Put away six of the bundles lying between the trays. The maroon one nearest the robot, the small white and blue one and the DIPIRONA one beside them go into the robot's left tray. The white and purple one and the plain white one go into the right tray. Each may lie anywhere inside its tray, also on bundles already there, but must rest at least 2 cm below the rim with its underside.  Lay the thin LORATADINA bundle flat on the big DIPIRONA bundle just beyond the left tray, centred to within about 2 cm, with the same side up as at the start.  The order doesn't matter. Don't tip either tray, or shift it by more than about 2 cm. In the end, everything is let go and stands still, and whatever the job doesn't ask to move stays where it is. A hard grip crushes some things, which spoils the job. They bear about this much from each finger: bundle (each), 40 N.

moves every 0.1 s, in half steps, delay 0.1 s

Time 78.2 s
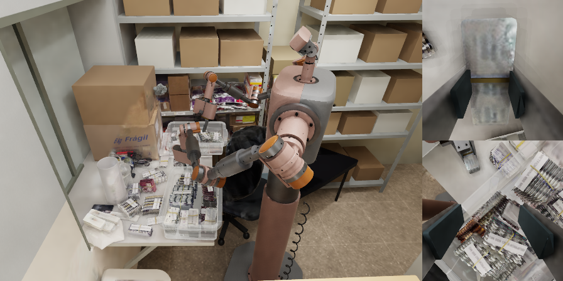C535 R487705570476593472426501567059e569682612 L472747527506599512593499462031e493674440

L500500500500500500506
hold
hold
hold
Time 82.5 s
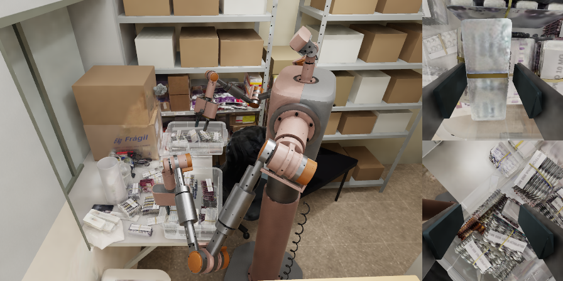C535 R489704572474592472427500568059e572683614 L465724435501599514600500496048e494684358

R578500587494526507500 L490426519503500501500
R567502574495520504500 L481440555507498501500
R550504555499510503500 L472460585509498501500
R524502527 L468482612513498499500
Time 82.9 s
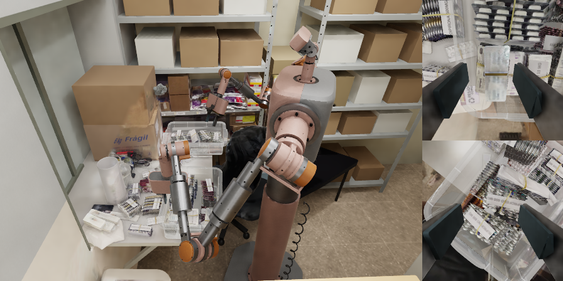C535 R503705587468591473437501578059e588688622 L462712442500599516600500498048e488681366

R507500508 L463496627517496500500
L465502633520496501505
L465502631520496501505
L466504630520496501500
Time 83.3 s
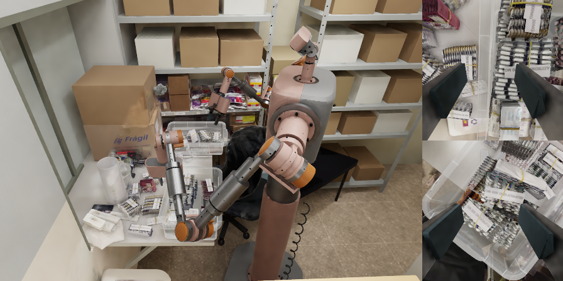C535 R505705590467591474438500579059e591688624 L453711472499595530600500501053e484682385

L466506630520496501500
L467512632522496500506
L468518629522496500506
L469528627519496499500
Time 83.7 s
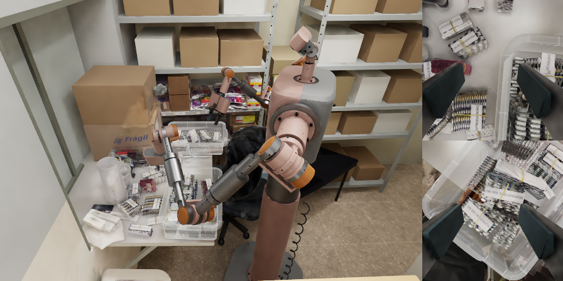C535 R505705590467591474438500579059e591688624 L447713496498590543600501504058e484682400

L469534625517494500500
L470546622515496500500
L473556619513498501500
L475566609506498500500
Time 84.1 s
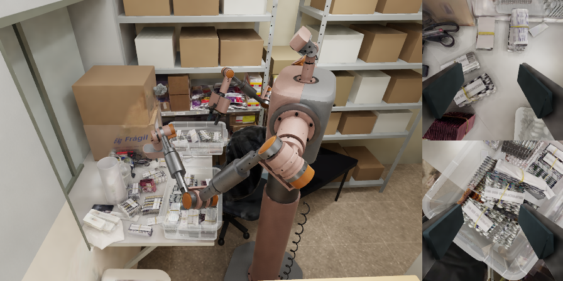C535 R505705590467591474438500579059e591688624 L439723525495583555600501507058e486680418

L478572600e494446587
L484556573e488446565
L490536549
L495518524
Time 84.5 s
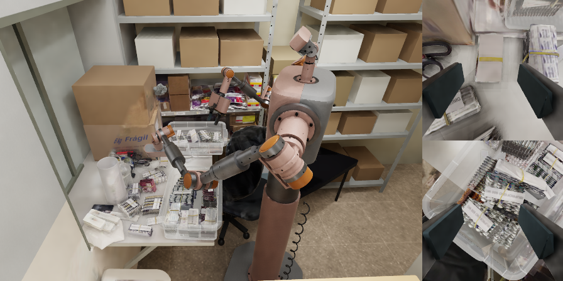C535 R505705590467591474438500579059e591688624 L435735541495583555600501507058e486673431

L500504506
hold
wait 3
L496520510500500500505
L492540518500502500505
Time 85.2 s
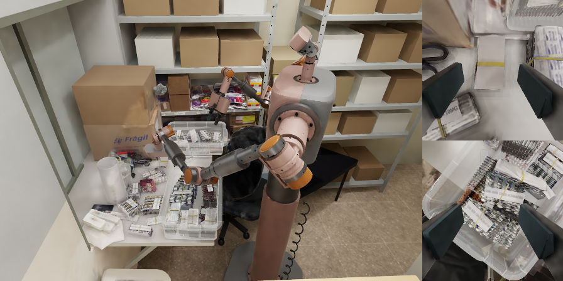C535 R505705590467591474438500579059e591688624 L434737543495583555600501507062e487669436

L496546521
L498544522
L500534517e499456539
L503522512e493452531
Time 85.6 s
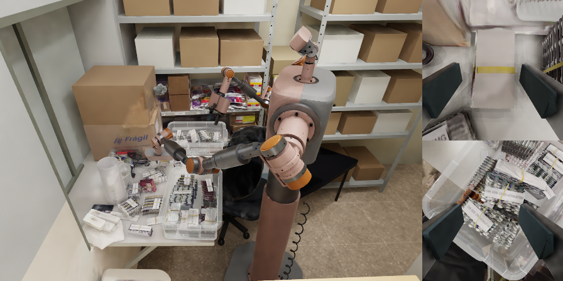C535 R505705590467591474438500579059e591688624 L434745546496583555600501506063e488664443

L497510503498500501495
L497502499498500501495
L500500500500500500492
L500500500500500500492
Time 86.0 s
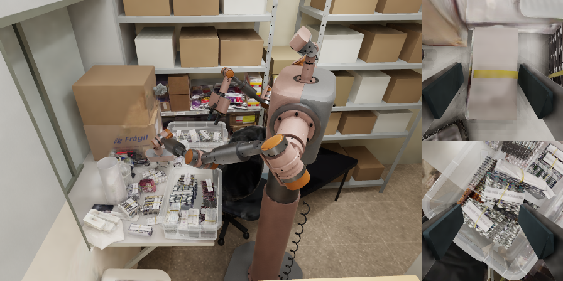C535 R505705590467591474438500579059e591688624 L434747547496584555600501506056e487659446

L500500500500500500492
L500500500500500500492
L500500500500500500492
L500500500500500500492
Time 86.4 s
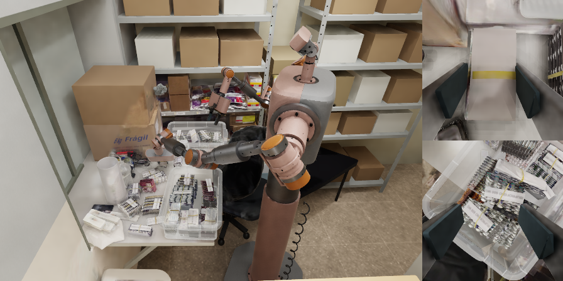C535 R505705590467591474438500579059e591688624 L434747547496583555600501506045e487659446

L500500500500500500492
L500500500500500500495
L500500500500500500495
L500500500500500500506
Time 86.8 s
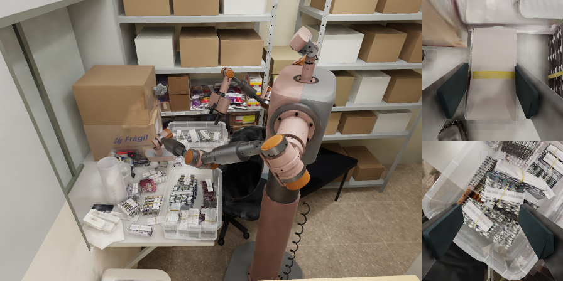C535 R505705590467591474438500579059e591688624 L434747547496583555600501506045e487659446

hold
hold
hold
L500480496
L499462492
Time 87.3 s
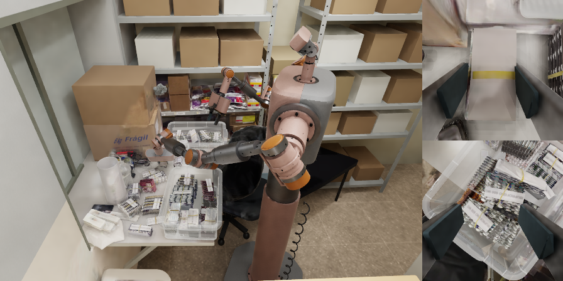C535 R505705590467591474438500579059e591688624 L434746548496583555600500507045e486660445

L509444485498498501500
L518434475498494501500
L546442469496478502500
L569456461493460499500
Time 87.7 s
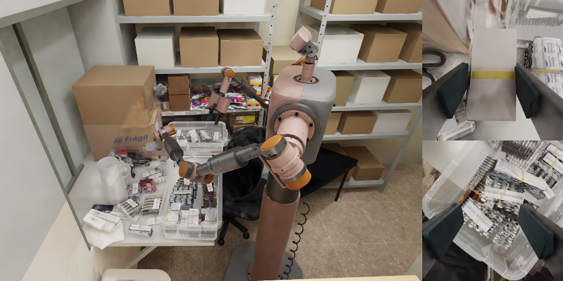C535 R505705590467591474438500579059e591688624 L437734544493584554599499515045e483666433

L587474469494452500500
L594488477495444498500e566580499
L602488491497442497500e589578533
L604484505500438496500
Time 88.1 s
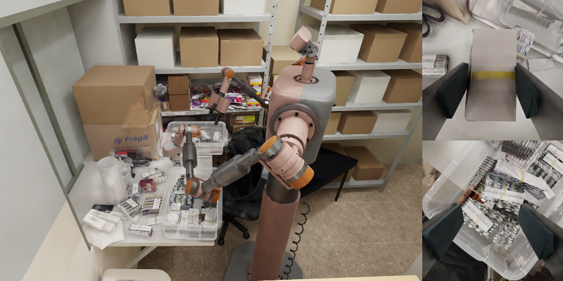C535 R505705590467591474438500579059e591688624 L454729537475587542584498555045e490679427

L594500507501448497500
L588516503501456497500
L562546499501464497500
L540572497499472498500e567532516
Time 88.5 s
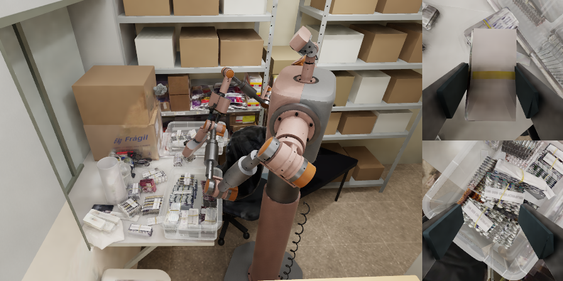C535 R505705590467591474438500579059e591688624 L472730538462587531556495583045e506688436

L522568500500486500500e550526506
L511560500
L502544499
L497530499
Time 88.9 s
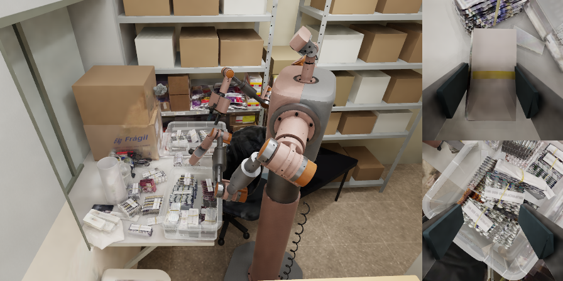C535 R505705590467591474438500579059e591688624 L476743538460588527548495588045e514693437

L499514498500500500516
L499504498500500500516
hold
hold
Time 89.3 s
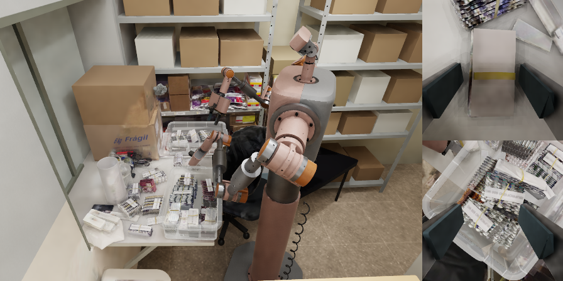C535 R505705590467591474438500579059e591688624 L476746538460588527548495588060e515693437

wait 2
L506480498
R500500500 L510462494
R491504478499508498500 L511430485499500498500
R481510454501516497500 L510406477497500497500
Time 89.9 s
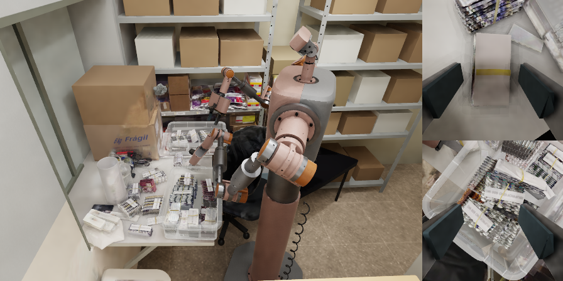C535 R504705588467591474441501581059e589689621 L478739536461588526548495588060e513692437

R468514420505530496500 L486394460494500491500e473480507
R459518400504542494500 L462394444493500488500
R457518390505548491500 L435412429491498489500
R459518389504554490500 L418432419491500489500
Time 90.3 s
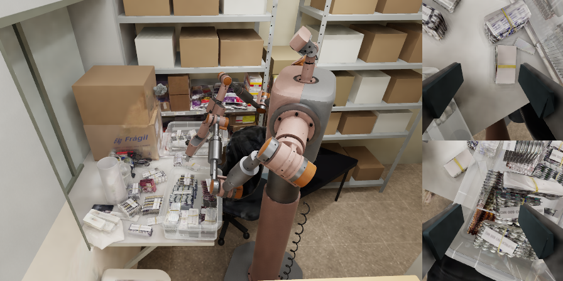C535 R496709570466593488470501595059e579691607 L471718525467592521548497587060e505688435

R459522389503556490505 L415448403491498489500e412460447
R461526393502558488505 L419456395491498489500e408460432
R458540401500558489500 L421464392491500493500
R455552406500556489500 L426470392493498494500
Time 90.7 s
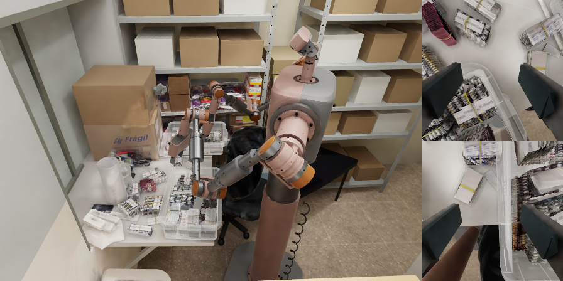C535 R488715549472596503517501599064e566690584 L454709503475596515548499587060e491681426

R458574429498550490500 L445478419496498495500
R457590446496544491500 L462484444e465480452
R468578470499530492500e481482469 L482492473e474482467
R482558482500516494500e483484494 L492496490
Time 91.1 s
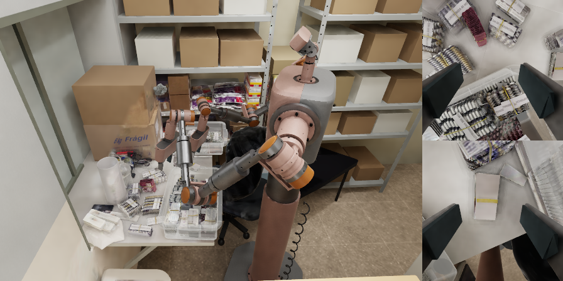C535 R480730538480597510546501589064e561688568 L446706491477597512548500588060e485679417

R490528496499508498500
R497508499
hold
hold
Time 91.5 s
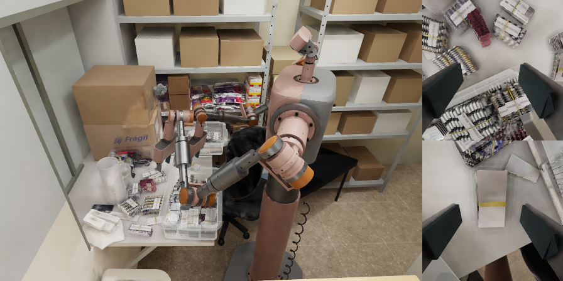C535 R478735537482598510551500586064e560686568 L446706490477597512547501588060e483678415

R495522504502498499500
R490546506
R490554506
R492554507
R495540504e499500518
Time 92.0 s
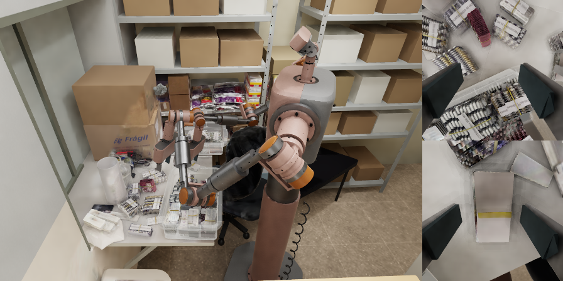C535 R475743538482598510551500586064e560687568 L446706490477597512547501588060e483678415

R499528503e495498519
R498512505500498500495
R499502503500500500495
R500500500500500500492
